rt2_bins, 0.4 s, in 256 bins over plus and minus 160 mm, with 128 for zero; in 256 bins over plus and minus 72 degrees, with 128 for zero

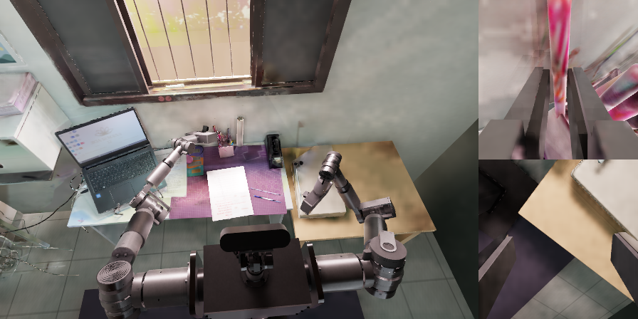R 342 -311 146, 0 0 -100, 66 -75 0, 52. L 832 122 135, 62 -55 -56, -43 -83 34, 8. Camera -159 38 1314, 56 -3 -83, -8 -100 -2

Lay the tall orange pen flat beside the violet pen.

0 128 128 128 128 128 128 92 129 127 127 128 128 128 229
